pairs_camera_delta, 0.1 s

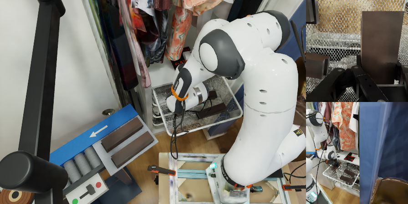R 132 15 1144, -2 44 90, -94 30 -17, 46. Camera 968, 0 -45 -89

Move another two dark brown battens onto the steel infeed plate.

position x=-16 y=-4 z=-81 rotation rx=-0.7 ry=-2.3 rz=-6.0 grip=-40
